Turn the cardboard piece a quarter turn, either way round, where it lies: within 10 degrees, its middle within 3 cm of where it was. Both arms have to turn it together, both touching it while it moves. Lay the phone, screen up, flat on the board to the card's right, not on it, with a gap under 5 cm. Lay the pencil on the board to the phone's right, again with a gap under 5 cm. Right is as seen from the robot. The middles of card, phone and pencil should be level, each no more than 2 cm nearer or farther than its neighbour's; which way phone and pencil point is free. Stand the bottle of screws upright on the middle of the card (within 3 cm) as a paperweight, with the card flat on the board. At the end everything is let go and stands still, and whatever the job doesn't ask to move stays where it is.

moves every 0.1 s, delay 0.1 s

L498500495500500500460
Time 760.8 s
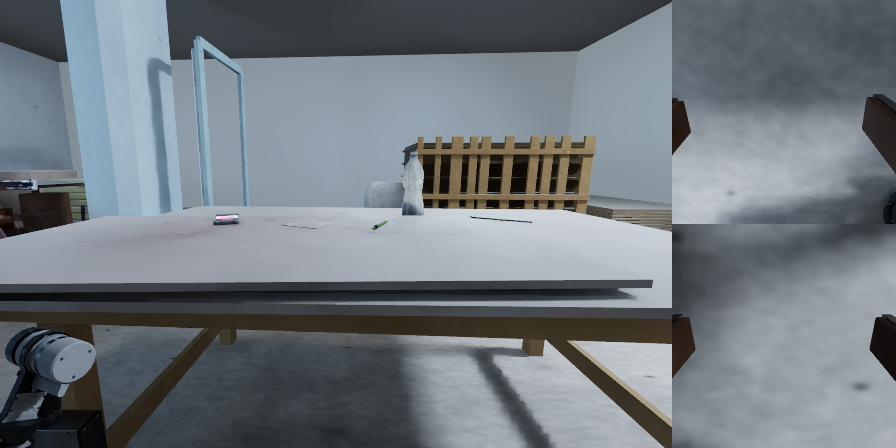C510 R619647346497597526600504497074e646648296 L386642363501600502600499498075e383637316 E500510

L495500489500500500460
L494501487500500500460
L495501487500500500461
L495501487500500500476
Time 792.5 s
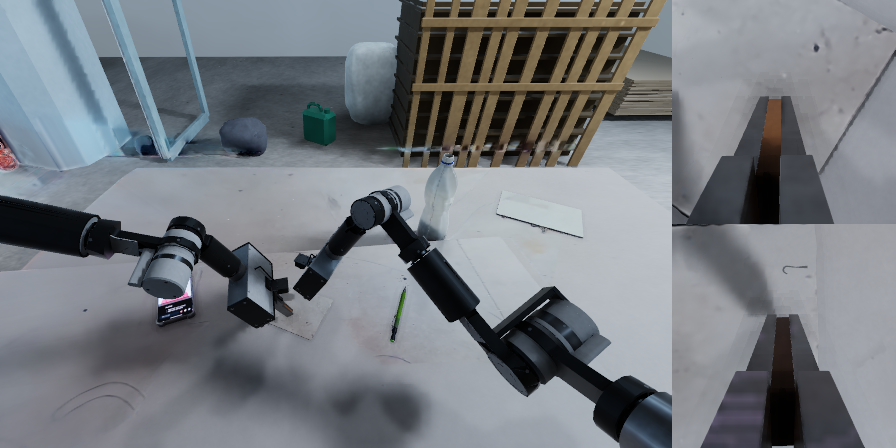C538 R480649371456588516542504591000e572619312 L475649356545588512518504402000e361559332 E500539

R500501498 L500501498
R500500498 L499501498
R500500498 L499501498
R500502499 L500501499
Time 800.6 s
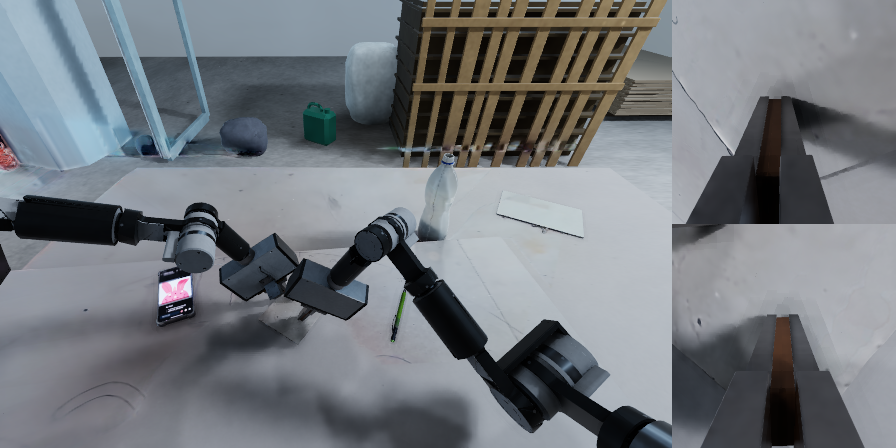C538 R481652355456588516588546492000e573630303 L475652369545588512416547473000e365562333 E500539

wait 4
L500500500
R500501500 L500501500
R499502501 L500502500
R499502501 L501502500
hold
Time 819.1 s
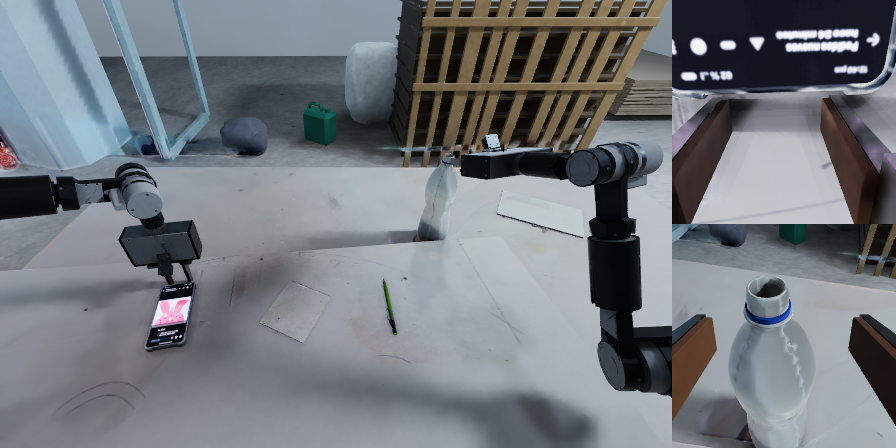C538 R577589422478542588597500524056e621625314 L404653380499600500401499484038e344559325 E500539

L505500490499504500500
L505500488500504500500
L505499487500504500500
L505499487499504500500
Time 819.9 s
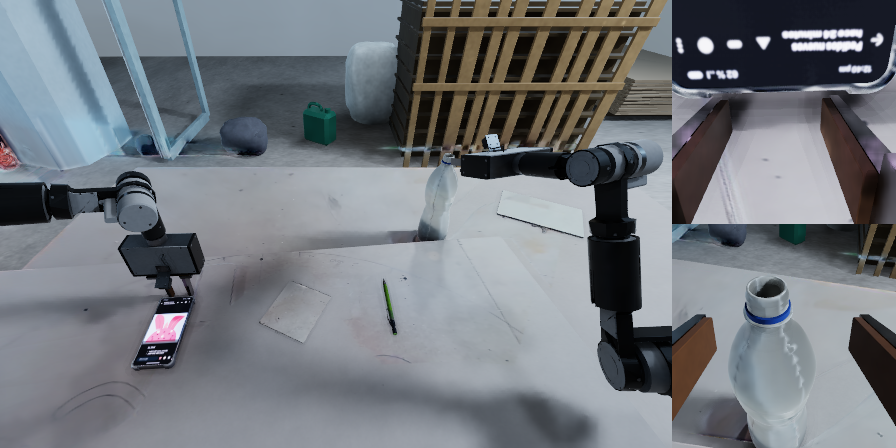C539 R577589422478542588597500524056e621625314 L408653370499600499400499497038e342559324 E500539

L504499487500504499500
L503500489500503500500
L503500490500503500500
L503499489500504500500
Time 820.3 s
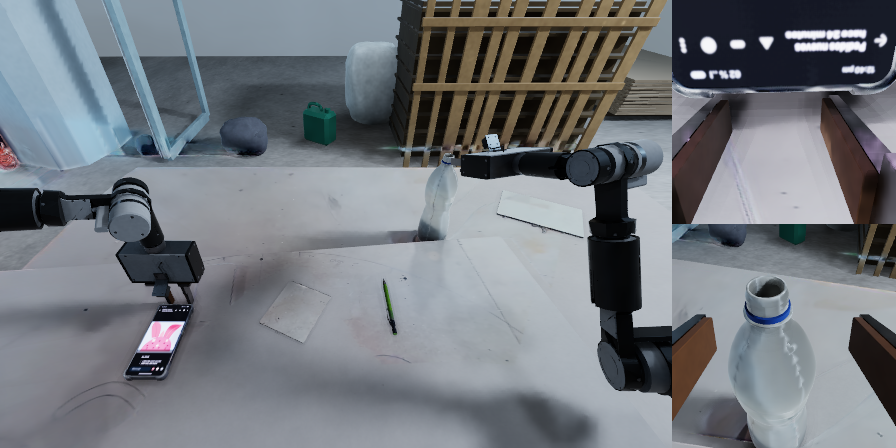C539 R577589422478542588597500524056e621625314 L410653365499600499400499502038e341559323 E500539

L502499490501504500500
L502500491501503500500
L502500491500502500500
L502500492500502500500
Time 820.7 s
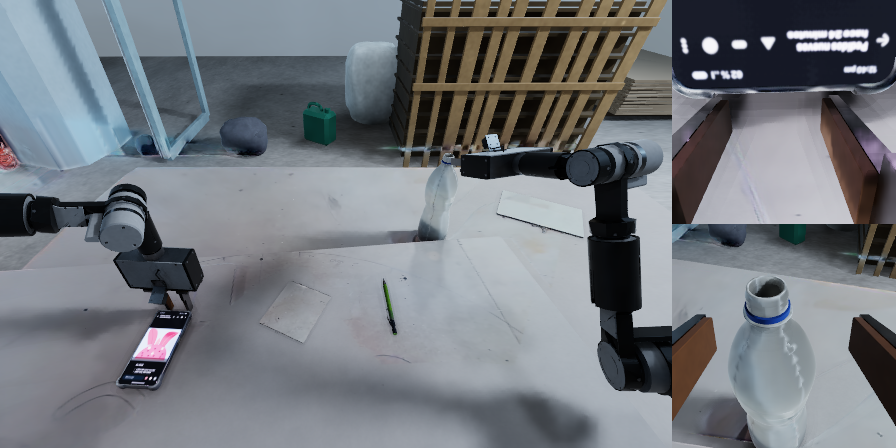C539 R577589422478542588597500524056e621625314 L411653361499600499400499507038e339559322 E500539

L501500494501502500500
L501486500
L501473505
L501482505
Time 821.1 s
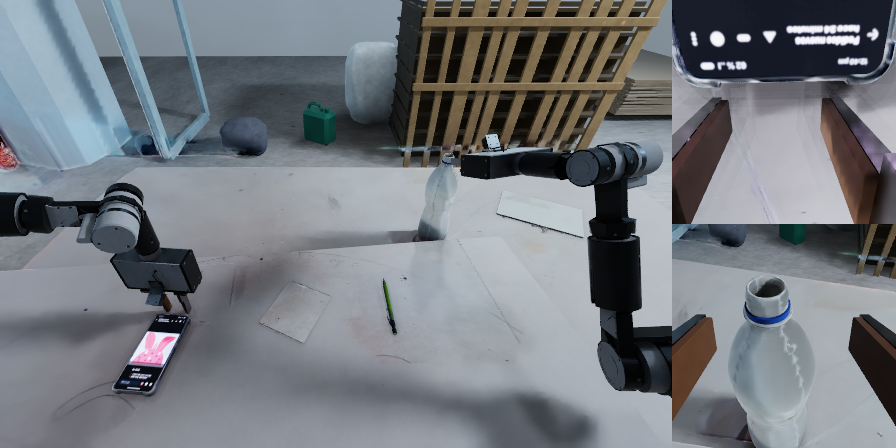C539 R577589422478542588597500524056e621625314 L411647360499600500400499509038e339557322 E500539

L500495502
hold
hold
L497500496501493502512
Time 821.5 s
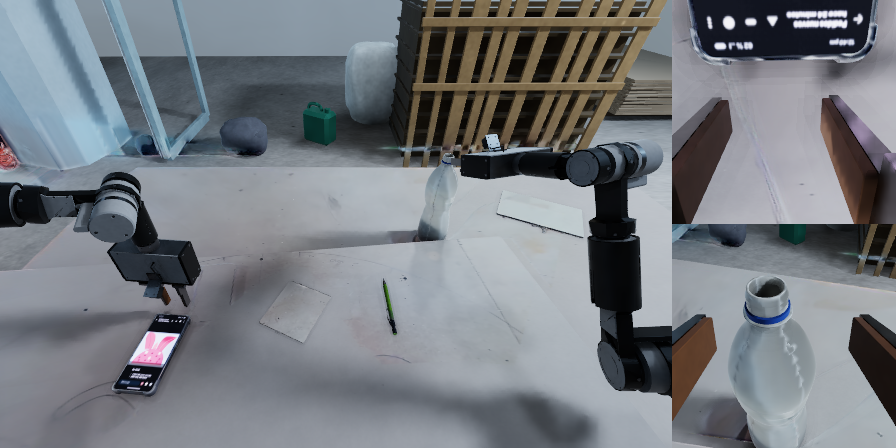C539 R577589422478542588597500524056e621625314 L411646361499600500400499509038e339555322 E500539

L494500492502485504512
L493500491503483504500
L492500491504483504500
L492500491504484504500
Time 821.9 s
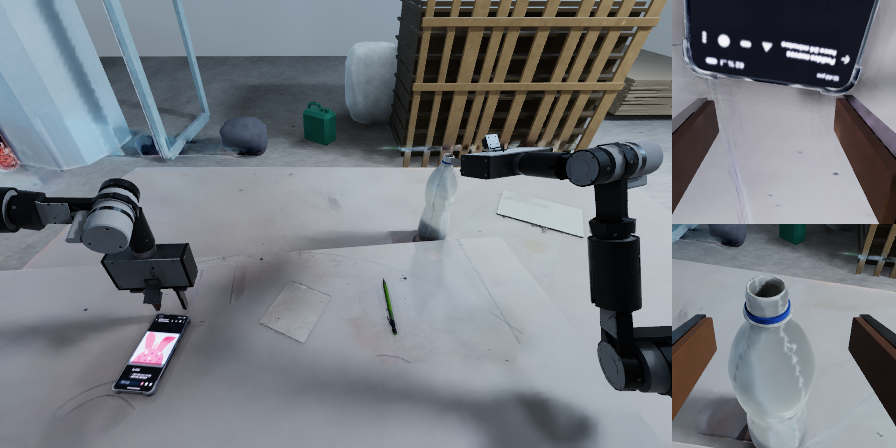C539 R577589422478542588597500524056e621625314 L408646357493600504402494484050e339554322 E500539

L493500491503484504500
L493500491503483504500
L493499491503483504500e501505501
L493499491503484505500e501507501
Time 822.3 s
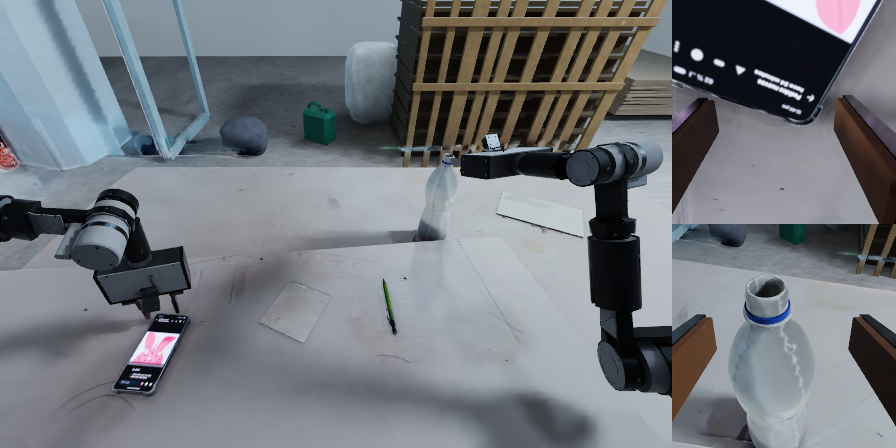C539 R577589422478542588597500524056e621625314 L405646353485599506410489459050e339554322 E500539

L494500490503484504500
L493499491504483504500
L492499491504483504500
L493499491503484504500
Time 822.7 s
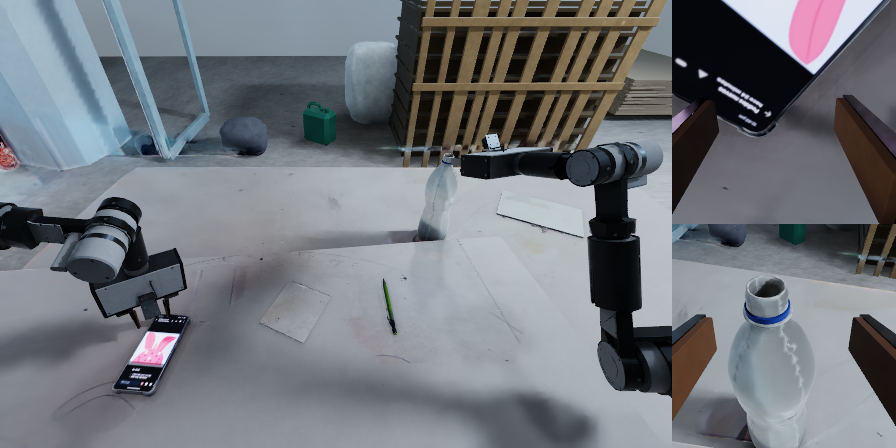C539 R577589422478542588597500524056e621625314 L402646349477597506424486436050e340555322 E500539

L493499491503484504500
L494499490503483504500e503508502
L493499490503483504500e503511502
L494501490503483504500
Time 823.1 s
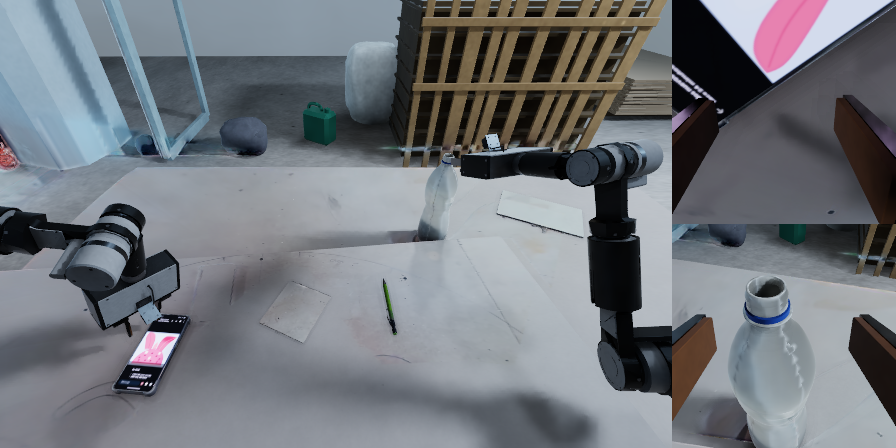C539 R577589422478542588597500524056e621625314 L398645345470595504444486418050e342556323 E500539

L494500491503483504500
L493500491503484504500
L493500490503484504500
L493500490503483504500e502509502
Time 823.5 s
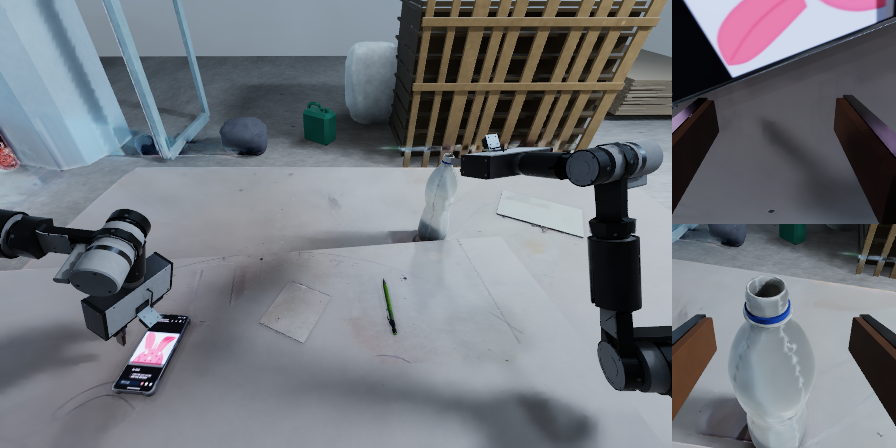C539 R577589422478542588597500524056e621625314 L395645341464593500468487406050e343558324 E500539

L493500491504483505500e502511501
L494502490503483504500
L494503490503483504500
L496508494502491502500
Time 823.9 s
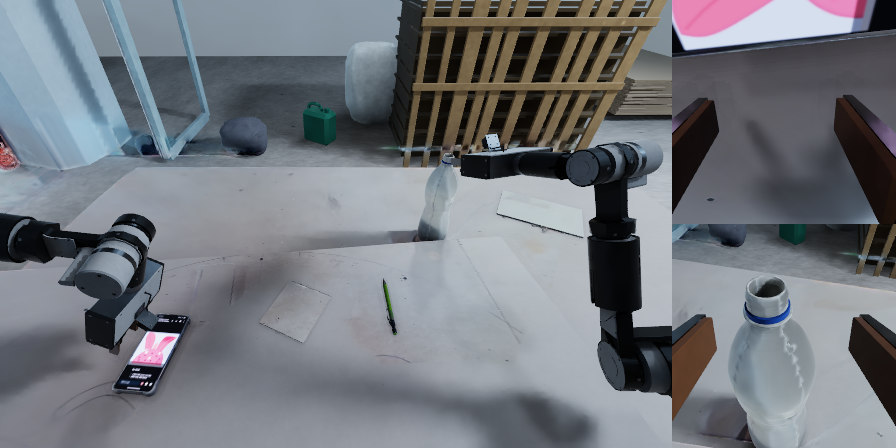C539 R577589422478542588597500524056e621625314 L392646337458591494494491401050e344561325 E500539

L499513499
L499512500e500516500
L504506499e503514501
L510503498
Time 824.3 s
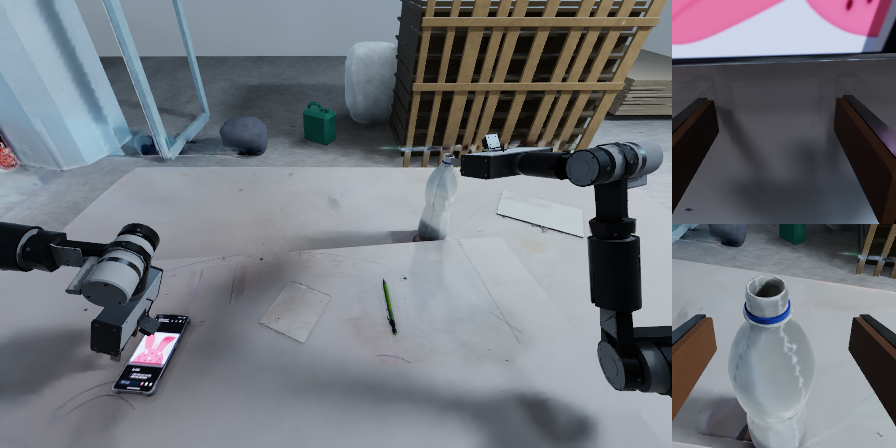C539 R577589422478542588597500524056e621625314 L393650336458591494495491400050e345564325 E500539

L512501499500502500500
L513500500500504500500
L514500501500505500500
L515500501500505500500e513508505
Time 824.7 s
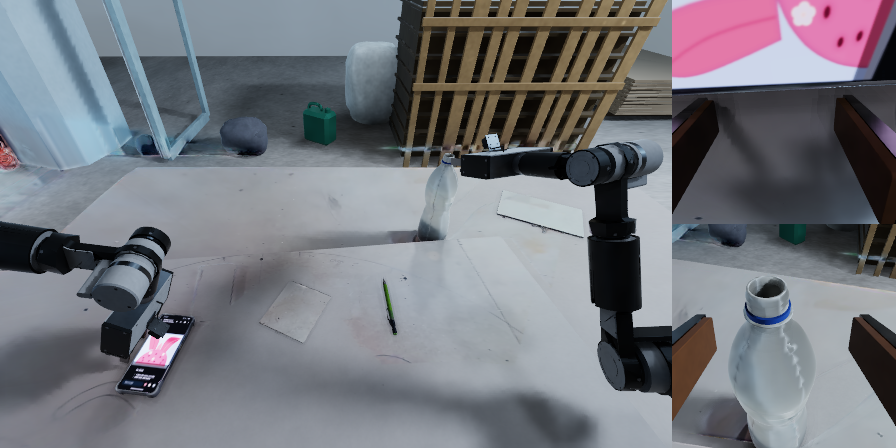C539 R577589422478542588597500524056e621625314 L398650336458591496491491401050e349566327 E500539

L515500500500505500500e513510505
L514501499500505500500
L514500499500504500500
L514500499500504500500
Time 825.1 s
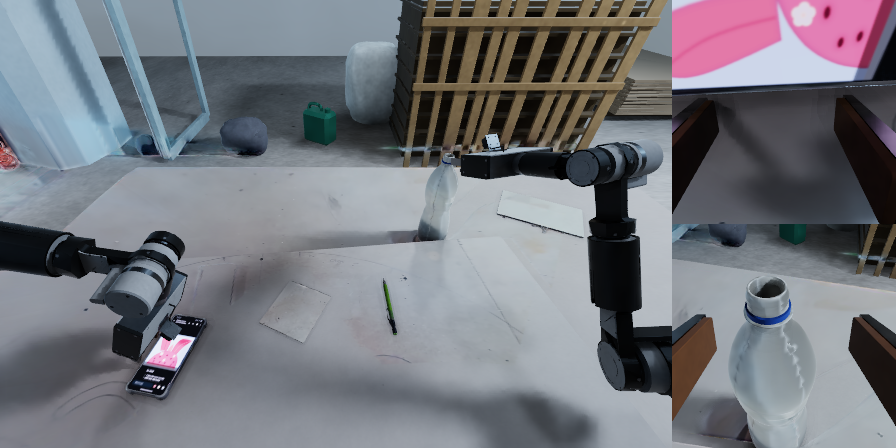C539 R577589422478542588597500524056e621625314 L404650336457590499484491402050e354568329 E500539

L514500499500504500500
L514500498500504500500e512508504
L514500498500504500500e512510503
L514500498500503500500
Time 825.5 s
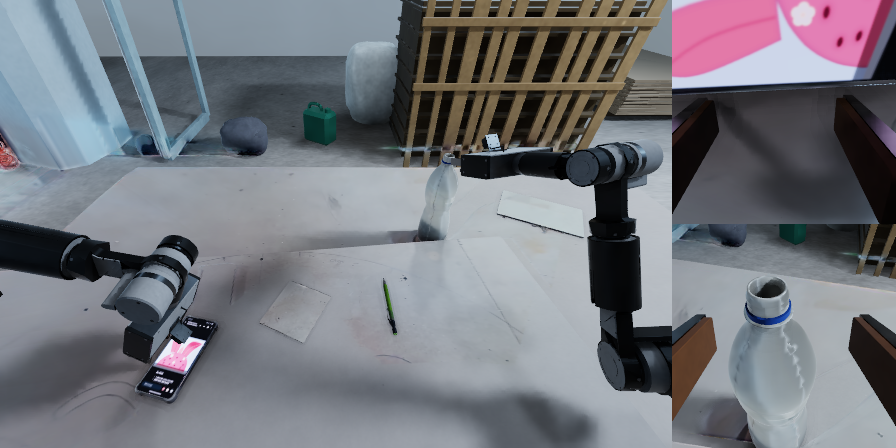C539 R577589422478542588597500524056e621625314 L410650336457590502478491403050e360569331 E500539

L514500498500503500500
L514500497
L514500496500502499500
L514500497500503499500
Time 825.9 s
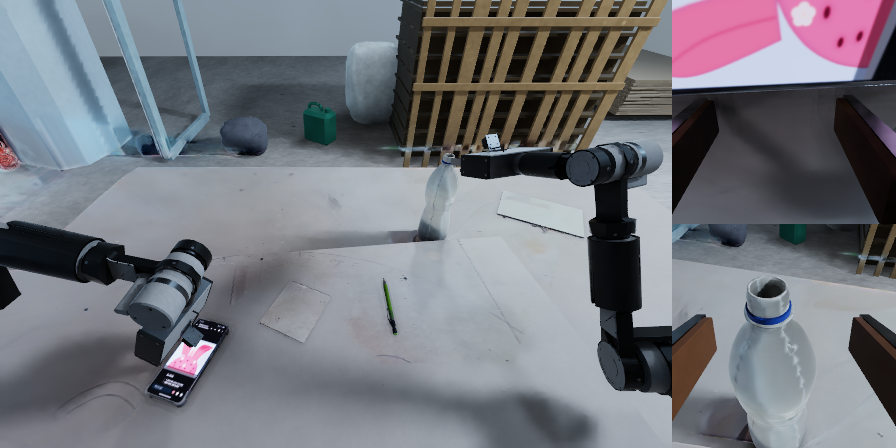C539 R577589422478542588597500524056e621625314 L416650335458591503474492404050e365571332 E500539

L514500497e512509502
L513500497499502500500e512510502
L514501496499502499500
L514500496
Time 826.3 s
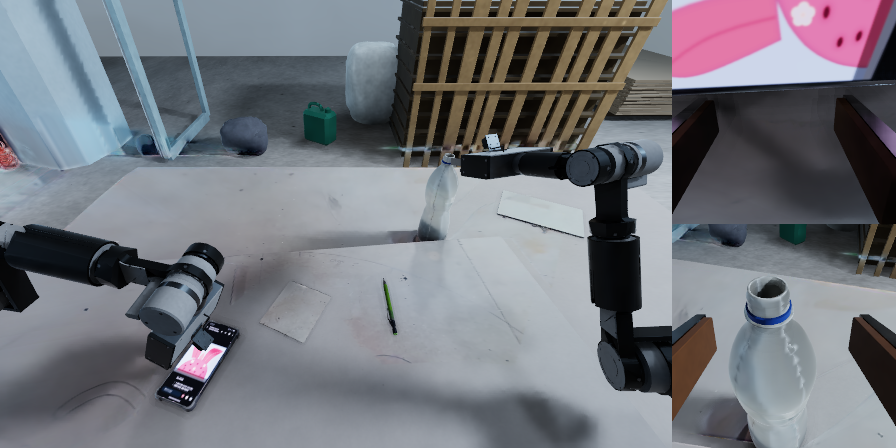C539 R577589422478542588597500524056e621625314 L422650333458591504471491405050e370573333 E500539

L514500495500501499500
L513500495
L513500496500501499500
L513500496e510508500
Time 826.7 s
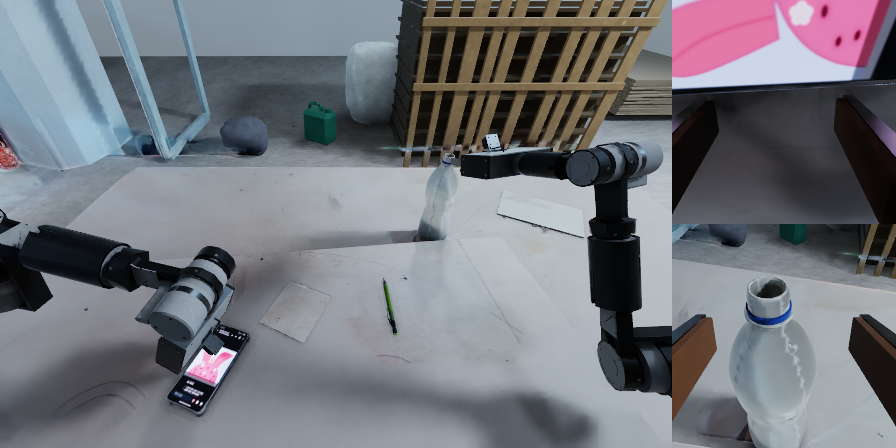C539 R577589422478542588597500524056e621625314 L427650332460591505469491405050e375574334 E500539

L513500495499501499500e509509500
L514501495499500498500
L513500495
L513500495500500499500
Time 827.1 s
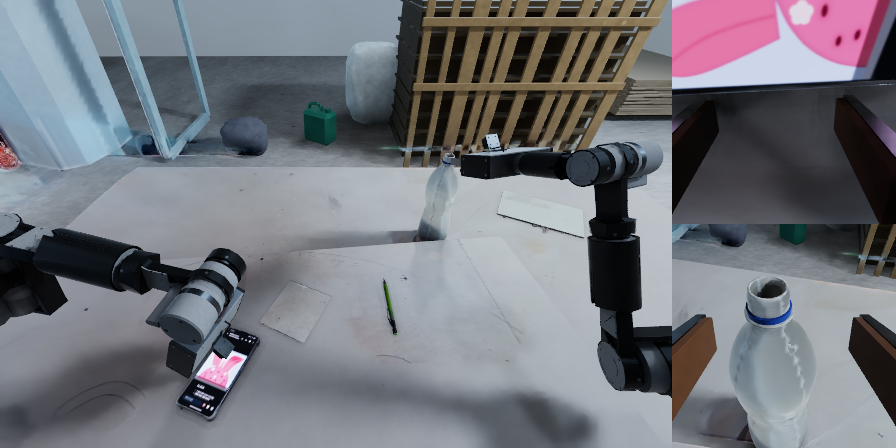C539 R577589422478542588597500524056e621625314 L433650330461592504469491405050e379576334 E500539

L514500495500500498500
L513500495
L512500495499499498500
L513501494e508508499
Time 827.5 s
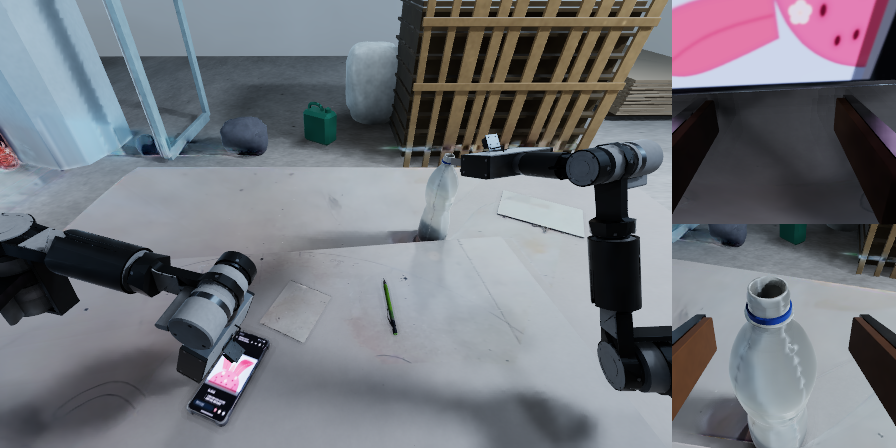C539 R577589422478542588597500524056e621625314 L438650328464593503469491405050e383577335 E500539

L513500494499498498500e509508499
L514500494499498498500
L513500495500498498500
L512501495
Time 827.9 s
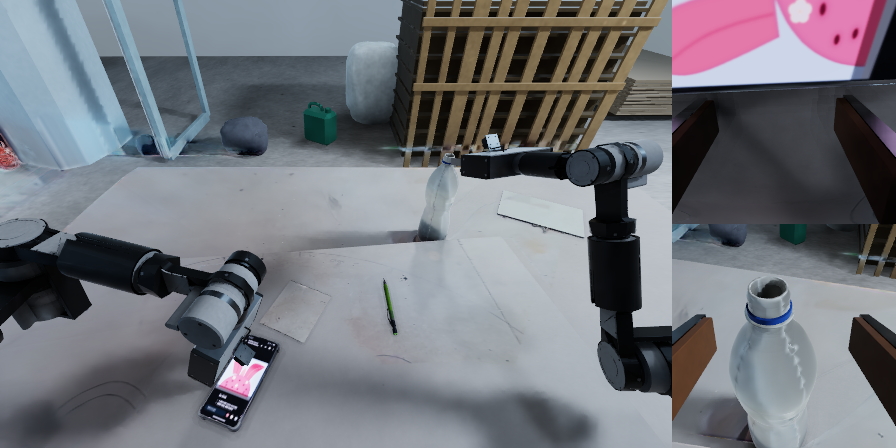C539 R577589422478542588597500524056e621625314 L444650325466594502471491405050e387578334 E500539

L512501495499498498500
L513500495499498498500
L514500495499498498500
L514500495499498498500
